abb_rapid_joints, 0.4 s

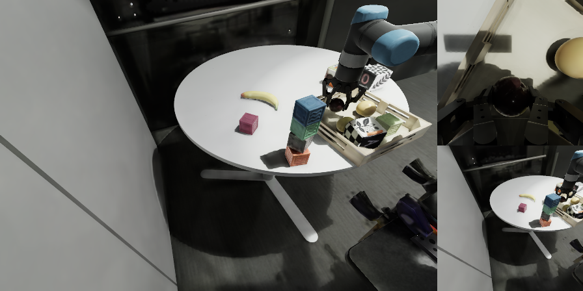R joints -201 -61 111 -140 -90 37, 567 -79 53, -1 1 -100, -85 -53 0, 45. Camera 151 544 533, 66 -23 -71, -42 -90 -9
MoveAbsJ [-201.5,-61.3,111.0,-139.6,-90.0,36.6], vmax, fine, tool0;
g_MoveTo 44.6;

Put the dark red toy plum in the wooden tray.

MoveAbsJ [-201.5,-60.0,111.2,-140.8,-90.0,36.6], vmax, fine, tool0;
g_MoveTo 5.3;
